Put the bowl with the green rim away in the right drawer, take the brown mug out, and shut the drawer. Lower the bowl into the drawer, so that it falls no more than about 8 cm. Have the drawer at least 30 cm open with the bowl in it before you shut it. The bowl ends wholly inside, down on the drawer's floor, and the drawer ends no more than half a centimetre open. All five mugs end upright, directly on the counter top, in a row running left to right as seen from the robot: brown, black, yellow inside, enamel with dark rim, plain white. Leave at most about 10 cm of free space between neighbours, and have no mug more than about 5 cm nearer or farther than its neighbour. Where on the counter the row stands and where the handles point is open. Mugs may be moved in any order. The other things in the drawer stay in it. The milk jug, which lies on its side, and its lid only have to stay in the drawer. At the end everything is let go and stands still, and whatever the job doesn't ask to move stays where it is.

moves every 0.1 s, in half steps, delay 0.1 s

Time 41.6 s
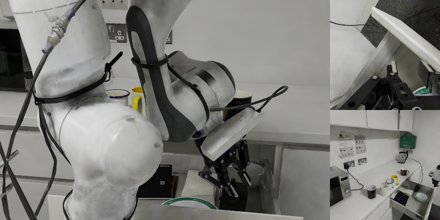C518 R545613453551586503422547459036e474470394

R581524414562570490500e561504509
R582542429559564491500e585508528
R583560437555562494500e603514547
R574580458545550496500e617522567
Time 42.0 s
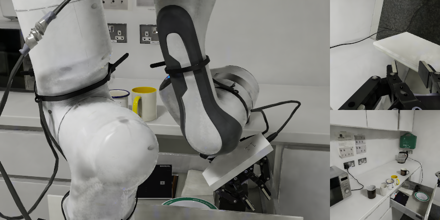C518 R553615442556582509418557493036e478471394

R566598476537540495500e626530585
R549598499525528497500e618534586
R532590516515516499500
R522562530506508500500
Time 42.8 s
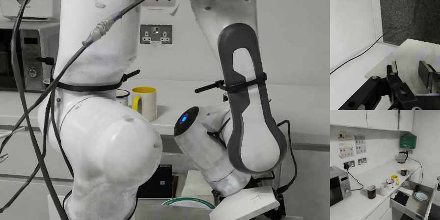C518 R561631441559580512420557518036e498476408

R514496548507502495500
R516496567509500495500
R519496580511500494500
R523498609512498493500
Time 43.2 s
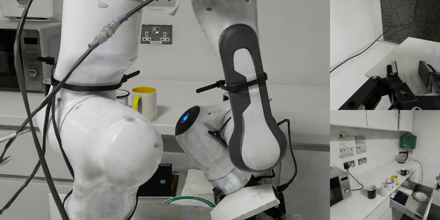C518 R562632444559580512420557519036e499477410

R527498629516498492500
R529498647519498493500
R531500659521498492500
R531500663521496492500
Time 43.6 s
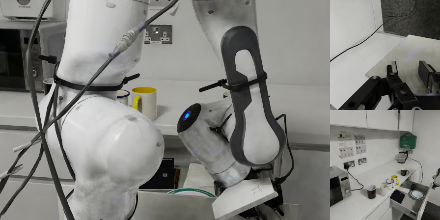C518 R564632456560578517420557520036e501479414

R530500662521496492500
R530502660521498494500
R528502656521498494500
R529502653519498495500
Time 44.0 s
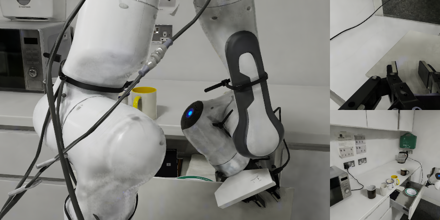C518 R568632479561575527421556523036e505484422

R529502652519498495500
R529504652519498495500
R527504652521500494500
R527504652522500496500
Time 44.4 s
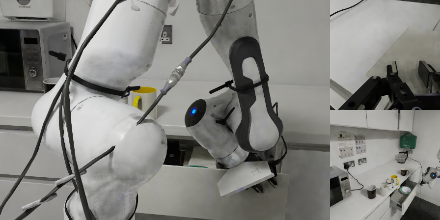C518 R571632495561572533421556524036e508488428

R527504652520500497500
R526506644520500497500
R525506636518500497500
R521506614516500496500
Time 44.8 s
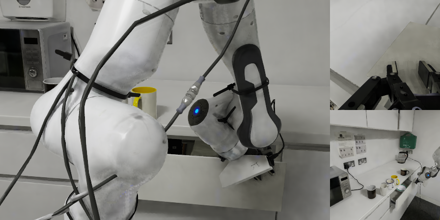C518 R574632513561568540421555527036e511494434

R517506592512502498500
R513504574510502498500
R513502563508504499500
R512500555506504500500
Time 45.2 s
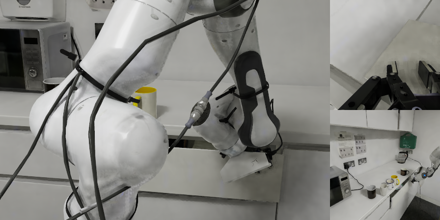C518 R575633525561566544421555528036e514499438

R512498549506504500500
R511496547
R510496543
R509496541
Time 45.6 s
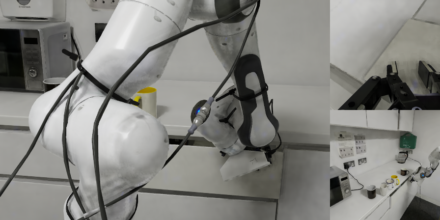C518 R576634530561565545421554530036e514502440

R509496541
R508496533
R508496527
R506496521
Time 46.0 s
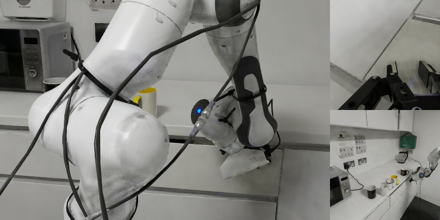C518 R577634533562564546421554531036e515503441

R506496517
R506496515
R505496513
R505496513
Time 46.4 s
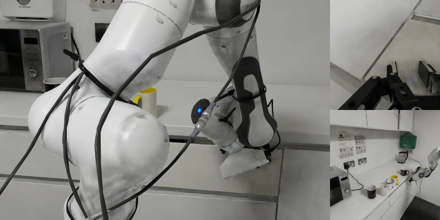C518 R577634534562564545421554531036e515504442

R505496513
R505496513
R505496513
R505496513
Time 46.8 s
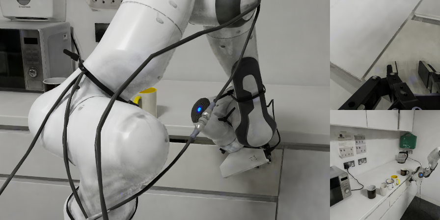C518 R577634534562565545421554531036e515504441

R505496513
R505496513
R505496513
R500486483
R495474453
R489460412
R481446375
R475418369502508506500
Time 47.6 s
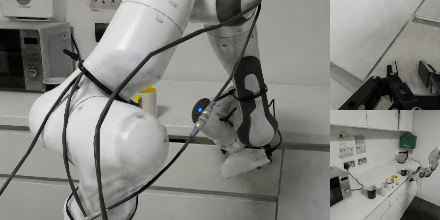C518 R577633530561565545421554530036e515502440

R471392381503516509500
R465374413505522513500
R465368434506526517500
R468370454504528518500
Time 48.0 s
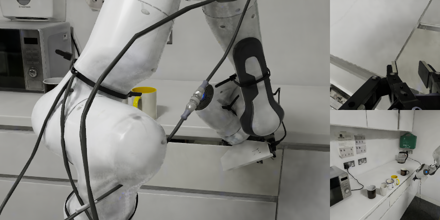C518 R575619519560568541420547538036e509490430

R472376466503530518500
R474388476501530519500
R473398478500528517500
R473408478500526517500
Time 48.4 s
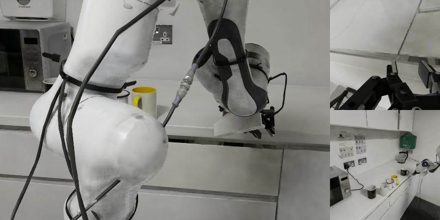C518 R573603521559573536422539550036e502483424

R474414476498526518500
R471414485498532522500
R466412495496536525500
R457418512497540527500
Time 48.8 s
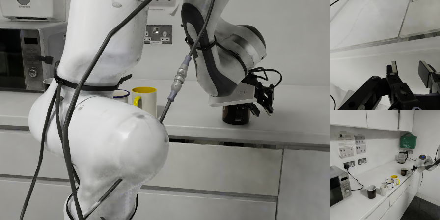C518 R571587526554579529427526563036e495479420

R454422526497540527500
R455440540497540527500
R458456552495538527500
R460480560495536526500
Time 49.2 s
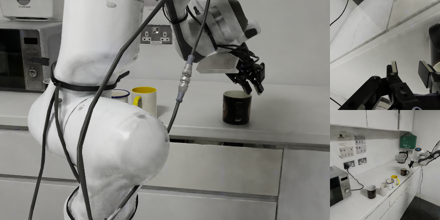C518 R564574535547586522438514577036e492478420

R466502568496532525500
R463518589497536527500
R460526605499544530500
R457524614499546530500
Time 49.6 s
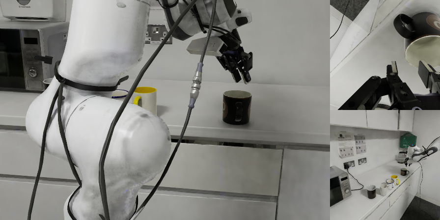C518 R558571546540590517446507584036e494482427

R457522619499546530500
R466520598498540524500
R477518577497534520500
R492516541497524514500
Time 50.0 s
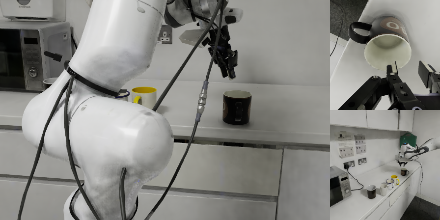C518 R551572563530595513461500592036e498492440

R500512517496518508500
R503510497495514504500
R501506487494512502500
R497506482493510503500
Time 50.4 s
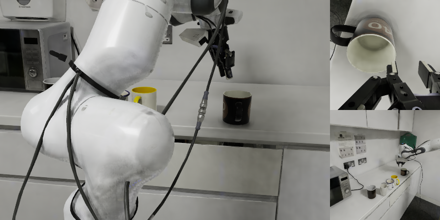C518 R550574569527596513466497594036e500498446

R497506480493510503500
R498506484494506502500
R498504490
R500504494
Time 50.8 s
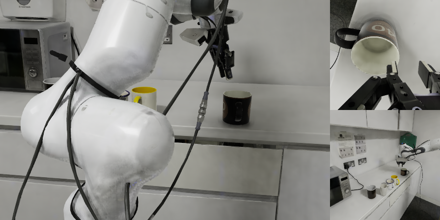C518 R550574567526596509469499595036e500498446

R500502496
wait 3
R512524498
R525548497
R532570499
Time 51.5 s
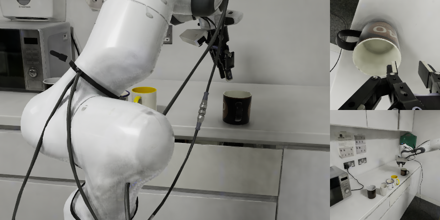C518 R550575567526596508469500595036e501499446

R537584503
R534576506
R528564507
R521538505502498495500
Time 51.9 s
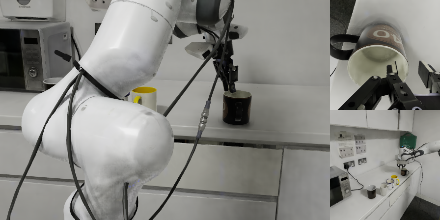C518 R554587566523597507470500596036e503503448

R518516504504498492500
R516502503504498492464
R516498503503498490464
R515498501503498490466
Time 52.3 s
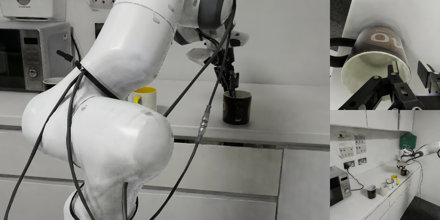C518 R554591567523597508470499595024e504504449

R515500501501498491476
R515502501502498493484
R515504501502498493493
R515474501502498493494
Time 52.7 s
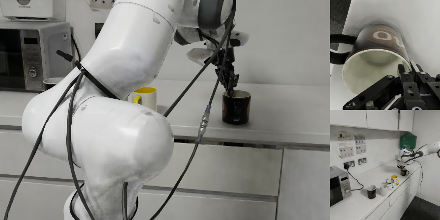C518 R554590567523597508470499595006e504504449

R513446500502498493494
R513428500502498493494
R512414498502498493494
R509428495500496494494
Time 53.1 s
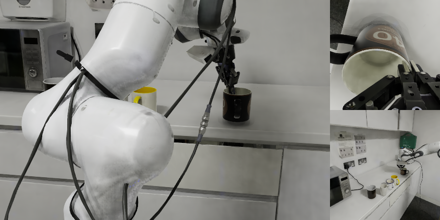C518 R555586568524597509471499596006e504504449

R508446493500496494494
R507464491498496494494
R507474491498496494494
R507478491499496496494
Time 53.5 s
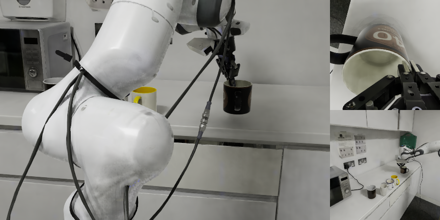C518 R555582568524597509471499596006e504503448

R508476493499494496494
R508478493499494496494
R508482493499496496494
R504488494
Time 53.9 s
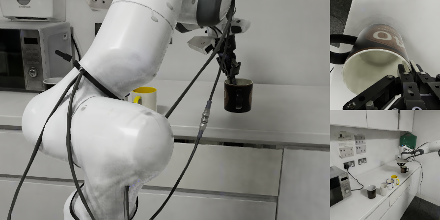C518 R556580568525596509470499596006e504503448

R502496495
hold
R499506498
R499506498
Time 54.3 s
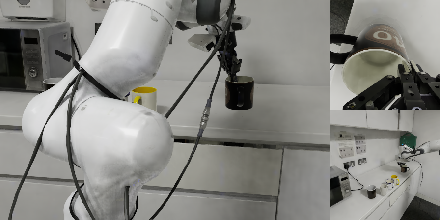C518 R556579567526596509470500595006e503502448

R499506498
hold
hold
hold
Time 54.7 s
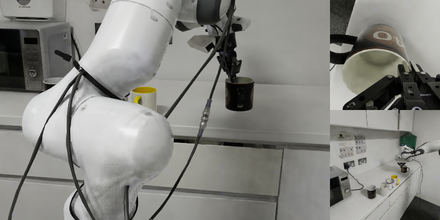C518 R556579567526596508469500595006e503502448

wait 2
R475498524502490499494
R448498545502480499494
R409500570500466500494
R380502590500456500494
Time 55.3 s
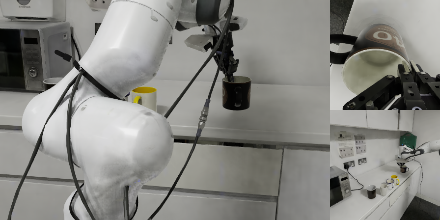C518 R552579569525596509464500593006e503502448

R361506597500450500494
R355508597501448502494
R356510588501448502494
R357508581501448502494
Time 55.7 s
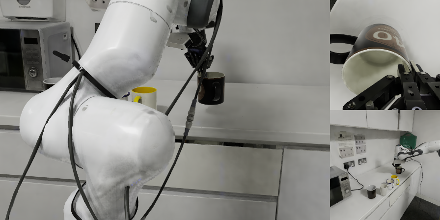C518 R529578580522596515442500581006e498503451

R358508572501448502494e457534539
R354508565501448502494e454532536
R347508559501448502494
R341508555500448504494
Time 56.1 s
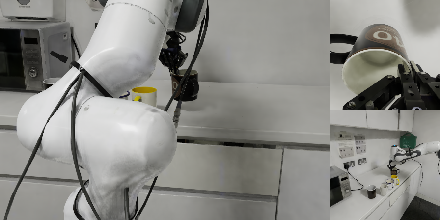C518 R506578588518596520422502562006e492505455

R337508550500448506494
R338508547500448506494
R340508540500448506494
R339508537500448506494
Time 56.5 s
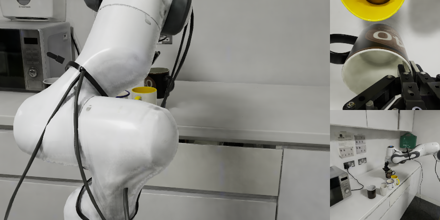C518 R480578592511597523408502539006e485507457

R340510528500448506494
R339510520500448504494
R342510501500448504494
R346510487500450504494
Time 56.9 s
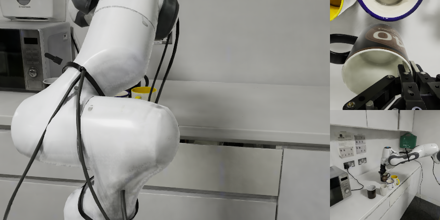C518 R451578592502597524400500508006e479508459

R366524479499456503494
R386540474501460502494
R433556487501474502494
R471566496503486501494e489510506
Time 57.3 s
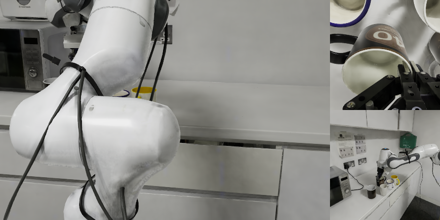C518 R431581587495597523401498486006e475508460

R498560507e495512508
R509554512
R507536512
R500522513
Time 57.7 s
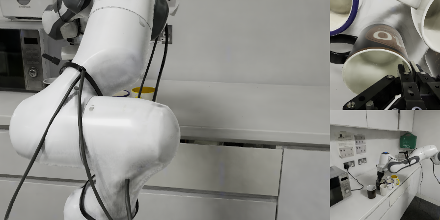C518 R431588587495597523401499484006e475509460

R499514513501502502522
R499512513501502502522
R499510513501502502521
R498512511501502502513
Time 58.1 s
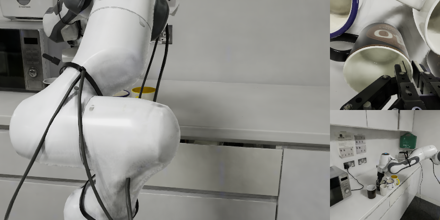C518 R431589587495597523401499483019e475509460

R500512511
R500512511
R500512511
R496510508
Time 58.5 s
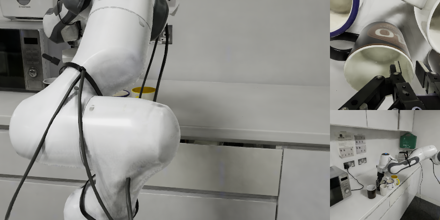C518 R431590587496597524401500484027e475509460

R494508507
R494506507
R498506505
R499504503
